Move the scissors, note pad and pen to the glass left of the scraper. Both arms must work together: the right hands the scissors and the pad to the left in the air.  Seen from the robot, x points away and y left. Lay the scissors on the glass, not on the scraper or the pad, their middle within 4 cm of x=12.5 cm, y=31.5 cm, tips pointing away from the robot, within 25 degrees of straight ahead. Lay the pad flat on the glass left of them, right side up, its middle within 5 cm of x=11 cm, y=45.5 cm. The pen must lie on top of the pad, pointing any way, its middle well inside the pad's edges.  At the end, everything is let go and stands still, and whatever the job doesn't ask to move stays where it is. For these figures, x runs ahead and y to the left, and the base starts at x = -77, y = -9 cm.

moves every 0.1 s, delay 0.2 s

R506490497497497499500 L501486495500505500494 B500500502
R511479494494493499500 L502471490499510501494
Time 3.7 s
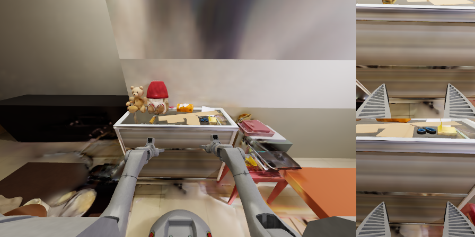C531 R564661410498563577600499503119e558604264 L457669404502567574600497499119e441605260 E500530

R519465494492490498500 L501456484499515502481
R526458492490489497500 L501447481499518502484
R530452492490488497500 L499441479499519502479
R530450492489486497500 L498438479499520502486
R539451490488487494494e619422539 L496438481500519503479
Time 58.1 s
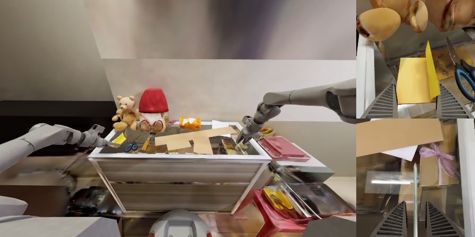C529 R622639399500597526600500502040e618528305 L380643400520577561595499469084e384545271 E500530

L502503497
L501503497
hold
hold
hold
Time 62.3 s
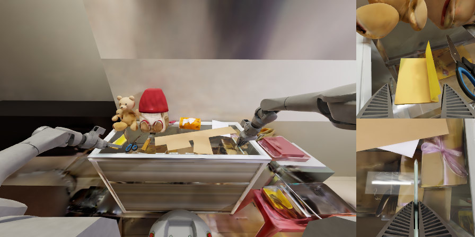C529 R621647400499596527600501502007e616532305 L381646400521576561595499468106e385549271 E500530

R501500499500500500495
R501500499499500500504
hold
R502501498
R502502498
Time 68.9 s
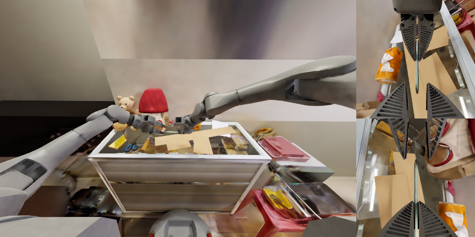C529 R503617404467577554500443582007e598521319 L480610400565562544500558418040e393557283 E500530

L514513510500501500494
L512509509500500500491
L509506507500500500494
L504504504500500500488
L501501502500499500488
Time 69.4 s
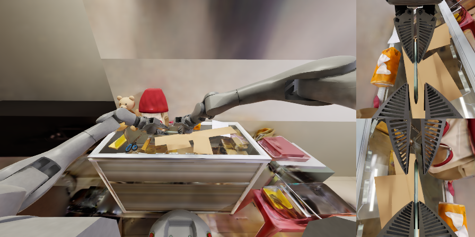C529 R503617405467577554500443582007e598521319 L485616404565562543499558418030e396560287 E500530

L500500501500499500488
L499502501500499500490
L498502501499499500492
L497502501499500500495
L498502501500500500495
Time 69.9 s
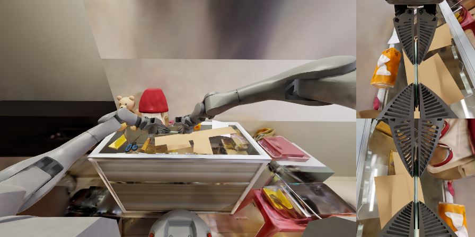C529 R503617405467577554500442582007e598521319 L487616404566562543499558419007e397560288 E500530

R502501500 L499501501500500500495
R502501500 L499501501500500500504
R502501500
R502501500
hold
R502501500
R502501500
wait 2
R502501500500500500529
R502501500500500500529
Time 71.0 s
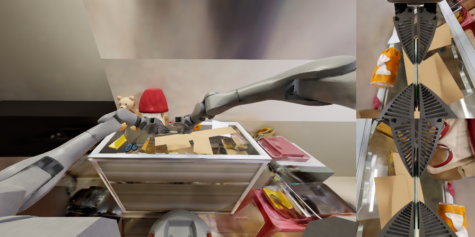C529 R503617404466577554500442582007e598521319 L486617404566562543499558418007e397560288 E500530

R501501500500500500517
hold
hold
hold
hold
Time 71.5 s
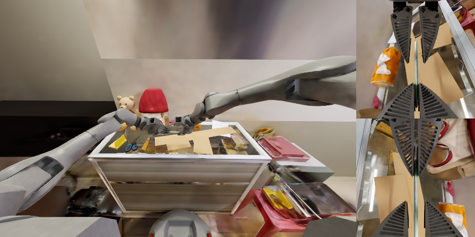C529 R503617404466577554500442582034e599521319 L486617405566562543499558418007e396560287 E500530

R501497498 L488500499
R503494496 L475500499499499500500
R506488494 L457501498497494498500
R508485493 L446502495496490496500
R509485493 L436506492493484495500
R510485493 L431508489491480494500
R514486493500501500508 L428511487489477492500
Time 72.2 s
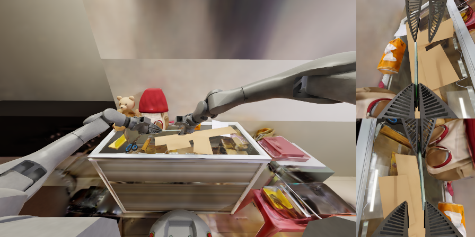C529 R505613401466577554500442582034e601519317 L468615404564560548510555417007e392557280 E500530

R518488493500501500508 L428514485488475492500
R522490495500501500516 L427516484487475492500
R524490497500501500513 L428516483487475491500
R524490498501500500519 L428515484487475491500e495499473
R524490498501500500514 L429517483487475491500e498504477
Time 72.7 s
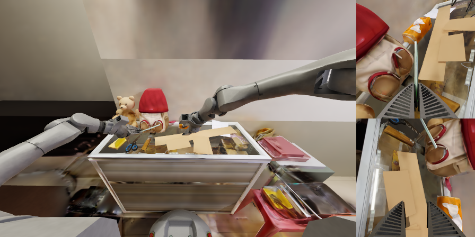C529 R513608397466577554500443582049e609515312 L432614401550560563553536423007e384550263 E500530

R524490497500501500519e520503482 L432515483487475490500
R524490497500501501514e520504481 L431513485488475490500
R526492497500501501520 L435511487489476491500
R525492497501500500514 L440513488490478491500
R524489498501500500519 L454519492493483493500
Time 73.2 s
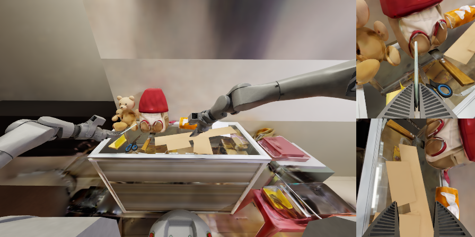C529 R526606394467578554500443582082e619515302 L392618395529567568588510453007e382550254 E500530

R524489497500500501514 L466523496496488495500
R523489498501500501519 L484532497497494497500
R522490499501501501514 L494537499499497498500
R519491499501501500513 L499531501e506518504
R515492499501500500508 L500526501
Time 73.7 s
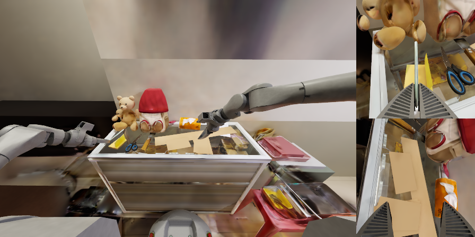C529 R538603391466577554500443582112e627516292 L377632392521571567595500470007e383553255 E500530

R508494500e505506491 L503514501
R502495502 L502504501
R500497501
hold
R500498501 L502500500
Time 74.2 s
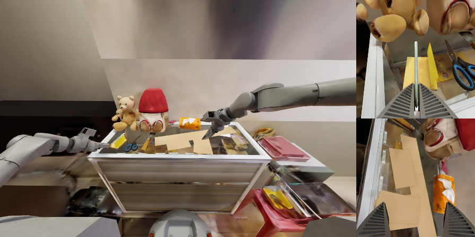C529 R542601391466577554500442582118e629517288 L376639392521570568596500471007e384557256 E500530

R500498502 L502500500
R500498501 L502501500
hold
hold
hold
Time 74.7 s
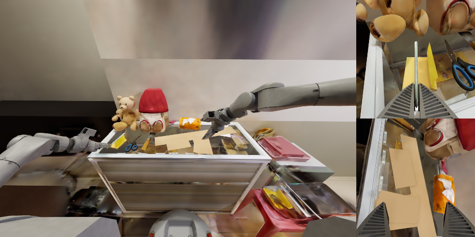C529 R542601391466577554500442582118e629518288 L377639392521570568596499471007e385557256 E500530

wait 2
L500502500
L500504499
L499505499500501500500
L499505499
L498504500
L499504500
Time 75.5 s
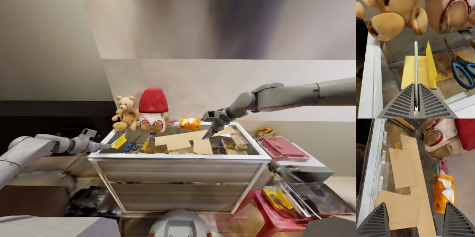C529 R542601391466577554500442582119e629518288 L377641392522570568595499469007e385558257 E500530

L499505500
L499504500
L499504500
L499504500500501500500
L499505500
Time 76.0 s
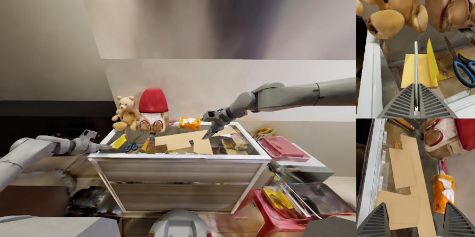C529 R542601391466577554500442582119e629518288 L377643392522570568595500469007e385558257 E500530

L499504501
L499502500
L499502499
L499502499
L499502499
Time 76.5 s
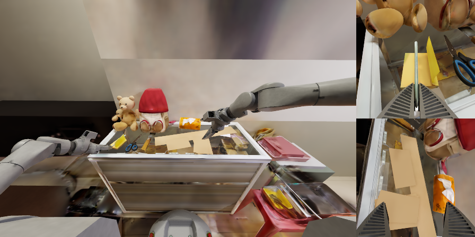C529 R542601391466577554500442582119e629518288 L377644392523570568595500468007e385559258 E500530

L499502499
L500500500
hold
hold
hold
L500500500500500500519
L499500500500500500519
L499500500500500500513
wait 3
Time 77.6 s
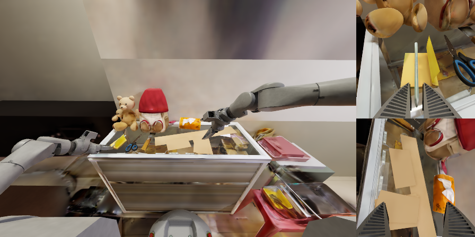C529 R542601391466577554500442582119e629518288 L377644392523570568595500468025e385558257 E500530

hold
L499491497
L498483493
L497476488500500500513
L497474484499500500513
L496471479499500500540
L496468476499500500538
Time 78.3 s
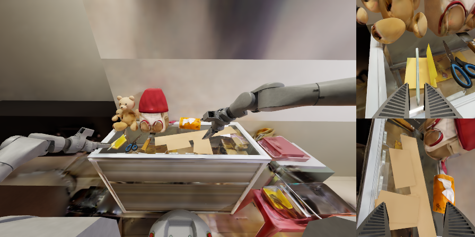C529 R542601391466577554500442582119e629518288 L375633389522569569595500469036e383554252 E500530

L496469474498501500540
L496470473498501500540
L498485483498500500538
L503502491498500499522
L503503497499500499508
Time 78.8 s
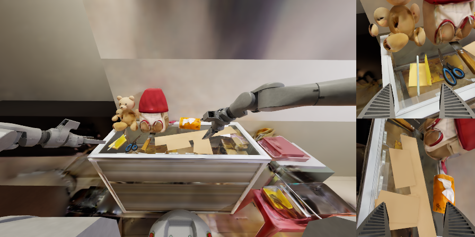C529 R542601391466577554500442582119e629518288 L371617380522569569595501469105e381548243 E500530

L502501499
hold
hold
hold
hold
hold
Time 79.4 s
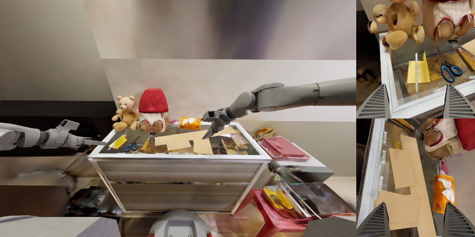C529 R542601391466577554500442582119e629518288 L372617379523570568595500469118e381548242 E500530

hold
hold
hold
hold
hold
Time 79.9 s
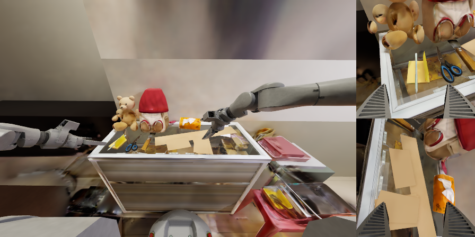C529 R542601391466577554500442582119e629518288 L372617379523570568595500469118e381548242 E500530

hold
hold
hold
hold
hold
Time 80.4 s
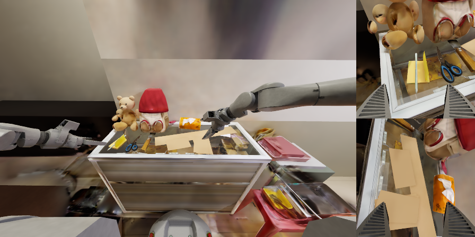C529 R542601391466577554500442582119e629518288 L372617379523570568595500469118e381548242 E500530

done
